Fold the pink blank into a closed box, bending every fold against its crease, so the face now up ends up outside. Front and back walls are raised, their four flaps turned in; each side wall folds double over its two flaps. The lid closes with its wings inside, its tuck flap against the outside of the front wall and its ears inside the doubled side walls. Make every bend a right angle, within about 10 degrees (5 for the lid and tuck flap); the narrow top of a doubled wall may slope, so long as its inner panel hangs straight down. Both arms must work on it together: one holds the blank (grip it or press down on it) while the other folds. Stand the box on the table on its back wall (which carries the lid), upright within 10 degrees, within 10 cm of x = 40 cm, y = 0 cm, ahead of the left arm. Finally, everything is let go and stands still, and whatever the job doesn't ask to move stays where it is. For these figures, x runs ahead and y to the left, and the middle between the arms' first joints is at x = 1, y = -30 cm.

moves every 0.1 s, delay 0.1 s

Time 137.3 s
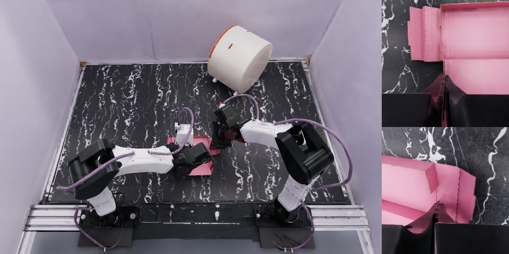C559 R519735373465587534593536504000 L486728360490568573599513501002

R505505495 L501500498
R502503496 L500500498
R500501497
R500501498
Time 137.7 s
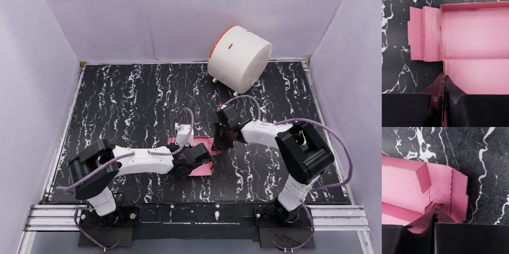C559 R520736373465588533593535504000 L486728360491568573599513501002

R500501498
R501501498
R501501498
R501501498
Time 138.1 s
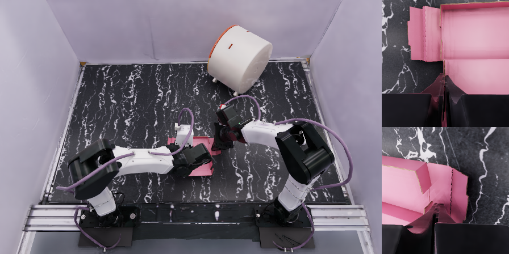C559 R520736372465588533593536504000 L486728359491568573599512501001

R501501498
R501501498
R501501498
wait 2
R501501499
hold
L499500500500500500490
R502498499
R503495499
R505492498
R506489499
R512483501497499505500
R517476504496498511500
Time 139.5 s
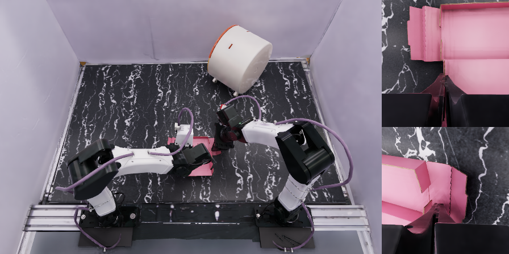C559 R521736371464588530593536503000 L486728359491568573599512501001

R519476508496497516500
R515477510498496519500
R504481506500494515500
R500483504501493515500
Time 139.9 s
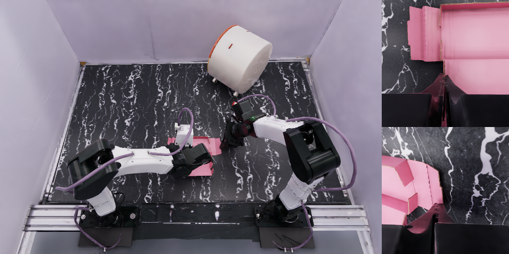C559 R530734374455586525588547498000 L486728359491568573599512501001

R499484505501493514500
R502486506501494514500
R502488507501496511500
R499493505501495512500
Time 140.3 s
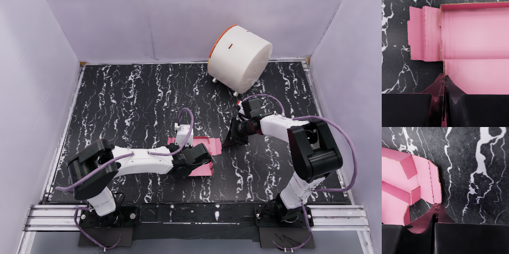C559 R532731374445581522583556499000 L486728359491568573599512501001

R496498504500495513500
R496499504500496512500
R497499507501496513500
R496497509503496515500
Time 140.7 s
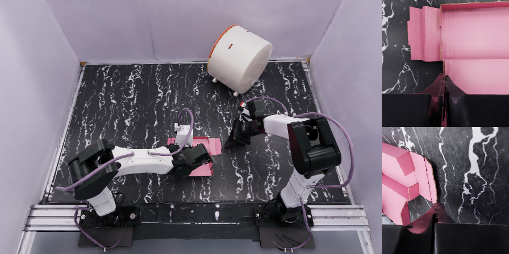C559 R532733373439577518578562498000 L486728359491568573599512501001

R495495510504496514500
R495494509504497510500
R493492508505497507500
R493490509506497505500
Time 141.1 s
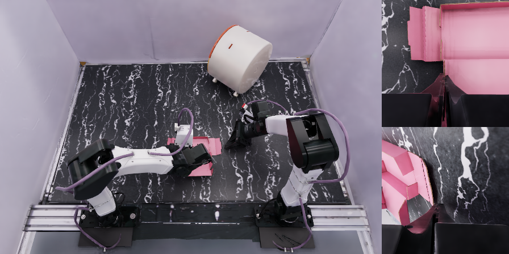C559 R533735374432572516573569497000 L486728359491568573599512501001

R495491509505498504500
R495492508505498504500
R496493508504498503500
R497494507504499502500
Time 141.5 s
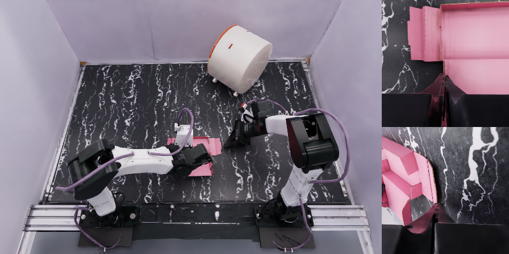C559 R532734374430569516570571500000 L486728359491568573599512501001

R498496506
R499496506
R499497505
R500497504
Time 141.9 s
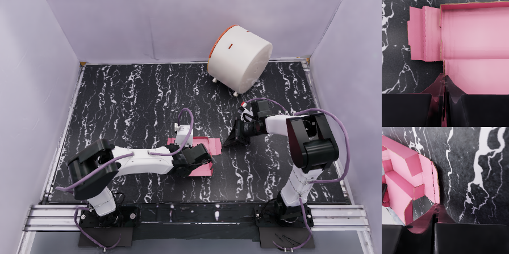C559 R531733375429568517570572502000 L486728359491568573599512501001

R500498502
hold
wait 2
R500500500500500500517
R500500500500500500517
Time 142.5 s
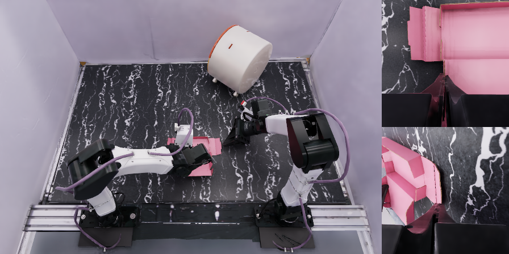C559 R531733376429568518570572503001 L486728359491568573599512501001

R500500500500500500515
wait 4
R498503499
R495506499
R492507499
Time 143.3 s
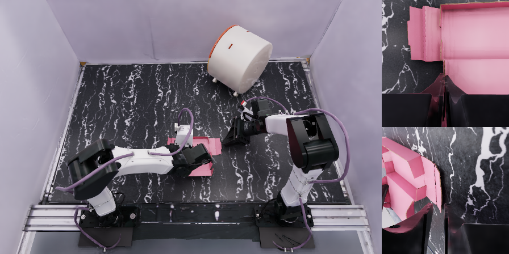C559 R531733376429568518569572503016 L486728359491568573599512501001

R490509497
R492510496
R491510494497501499500
R491510494496501499500
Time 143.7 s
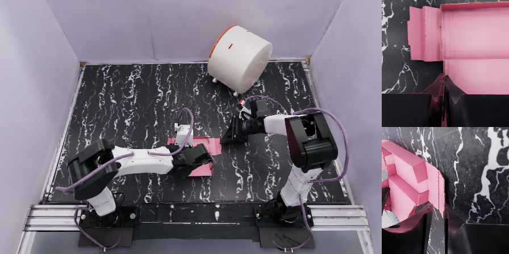C559 R529733377428567519569573506016 L486728359491568573599512501001

R491510493496501498500
R491510493496501498500
R491509494497502498500
R494508496497502498500
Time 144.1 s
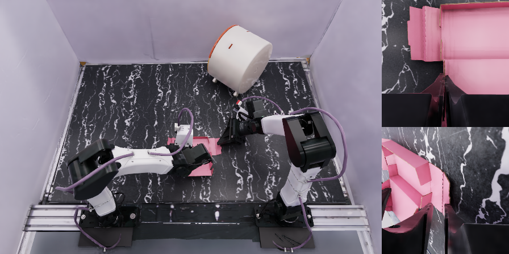C559 R526733377427566518568573506016 L486728359491568573599512501001

R497509496497502498500
R499509496497502498500
R500510496497502497500
R500509496497502497500
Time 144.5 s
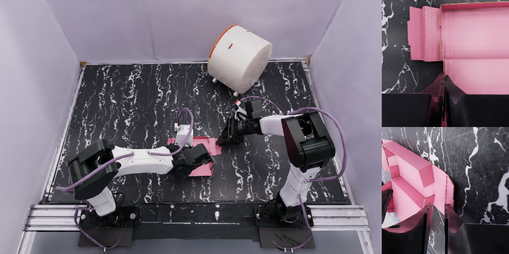C559 R525733377427566518568573506016 L486728359491568573599512501001

R500509495497502497500
R500508495497502498500
R500506496
R501505496
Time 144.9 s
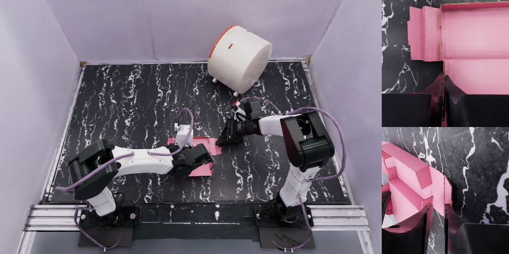C559 R525734376429568518569572503016 L486728359491568573599512501001

R501503497
R501501498
hold
hold
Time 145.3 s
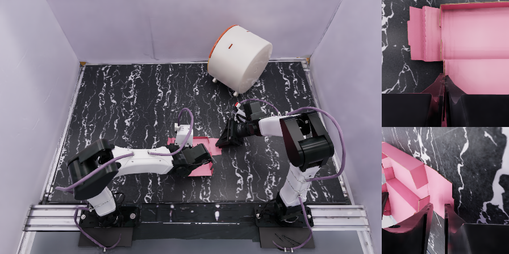C559 R525735376429568518570572502016 L486728359491568573599512501001

hold
R501495499
R503490498
R510491498
R517491499
R522491498 L502498500500501506499
R527491499 L504496500499502512499
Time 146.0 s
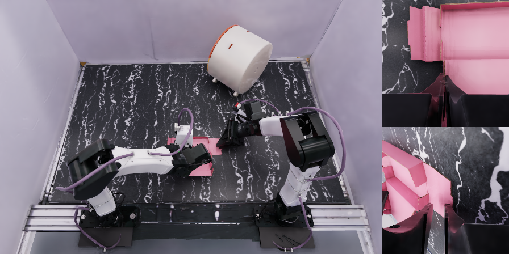C559 R527735375429568517570572500016 L486728359491568573599512501001

R521491499 L507490501499502520499
R512489499503497501500 L508485502499502526499
R505489498503496501500 L505481501500501530499
R503489499503497501500 L500479500500500532499
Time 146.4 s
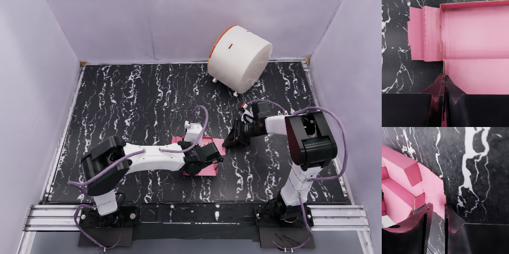C559 R532736375430569517570571500016 L491725360482568571596528498001

R502489499502498501500 L501478499500499531499
R502489500 L503478499501499530499
R501489501 L503480499501499527499
R500490502 L501481499501499525499
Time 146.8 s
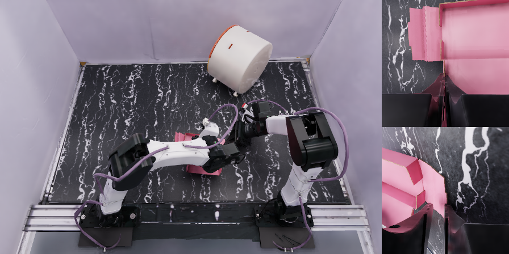C559 R533735374430570516571571501016 L495720360468563571587549497001

R498492503 L496486499502499519499
R498495504 L490488499502499515499
R499497505 L482495499502499504499
R499498505 L481500500503499495499
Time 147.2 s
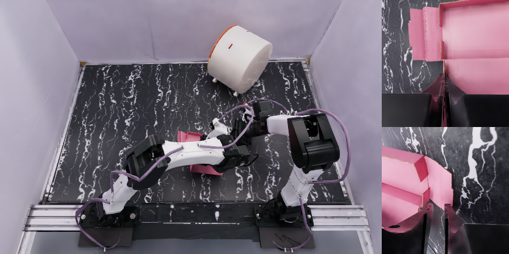C559 R533733374429569516570572502016 L497718359460559570581559497001

R500499504 L479506501504499485499
R500500503 L483504502505499477499
L489505505504499472499
L496508506504499473499
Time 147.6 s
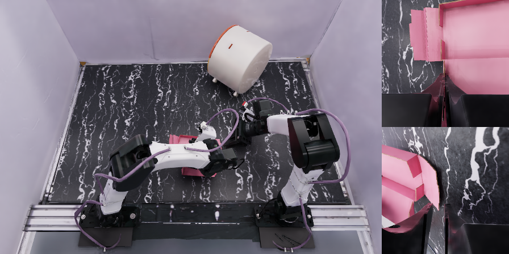C559 R533733375429568517570572502016 L488721358467562571588547499001

L503510506503500478499
L506510505502500481499
L506508504501500483499
L503507504501500484499
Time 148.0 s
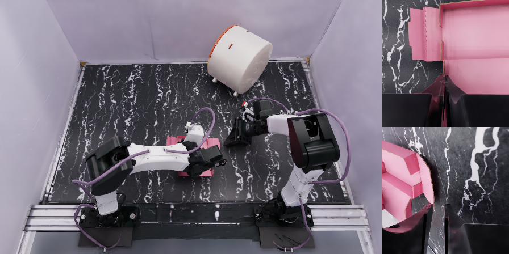C559 R533733375429568517569572502016 L486725358479566572595530500001

L502504504501500485499
L503504504502500486499
L503504503501500488499
L503503503501500490499
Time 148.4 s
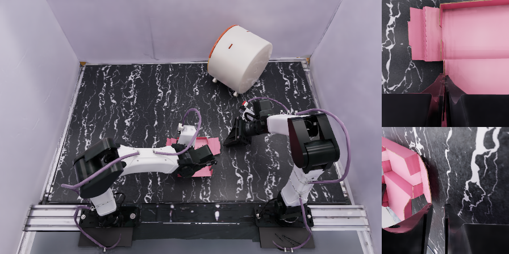C559 R533733375429568517569572503016 L485728358487568572598518501001

L504500503501500493499
L504498503501500495499
L503497503501500497499
L501498502
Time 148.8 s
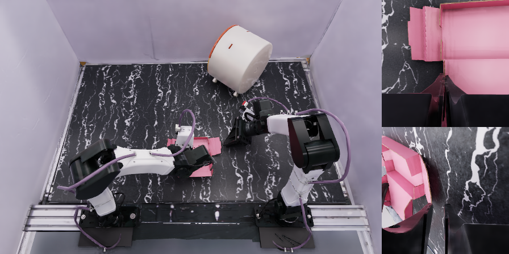C559 R533733375429568517569572503016 L486728358490568573599514501001

L500498501
L500498501
L500498501
hold
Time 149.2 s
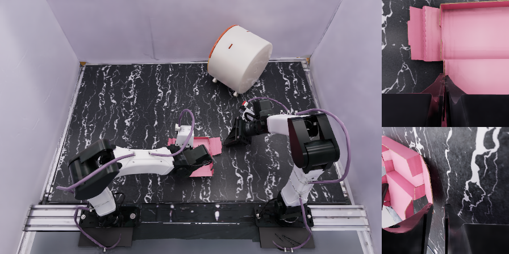C559 R533733375429568517569572503016 L487728359491568573599512501001

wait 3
R496496500498499500505
R491492500497497500505
R489494500497497500500
R487499498497498500500
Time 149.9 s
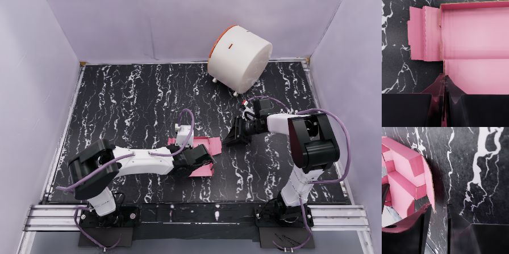C559 R532730377429568518569572504021 L486728359491568573599512501001

R488507493496498499500
R488511492496499499500
R491510495497499499500
R492510496
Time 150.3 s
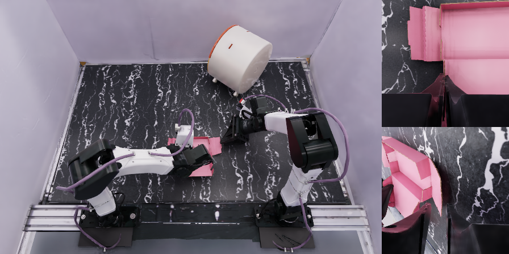C559 R529731376428568516569572504021 L486728359491568573599512501001

R492511496
R493510496
R492512495
R492513495
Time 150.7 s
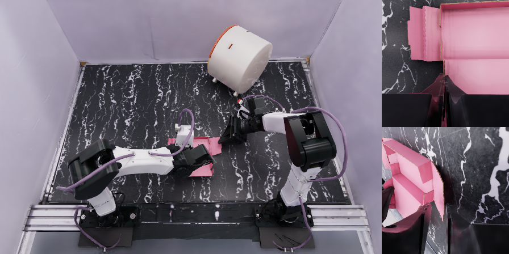C559 R528731377428567516568573504021 L486728359491568573599512501001

R494512495498500498500
R496512494497500498500
R498510494497500498500
R499510494498500498500
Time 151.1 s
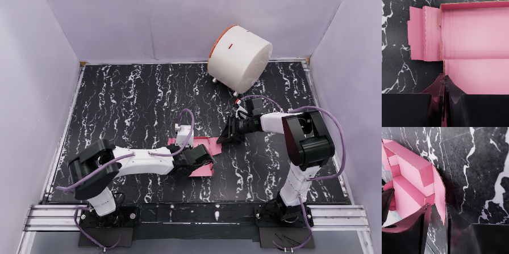C559 R526732377427567516568573504021 L486728359491568573599512501001

R499509494498500498500
R499509494498500498500
R499509493497500498500
R500507494498500498500
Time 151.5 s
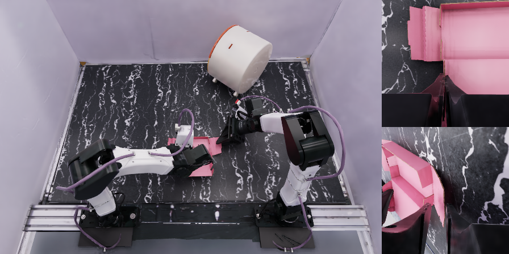C559 R526733377428567515569573504021 L486728359491568573599512501001

R500504497
hold
hold
hold
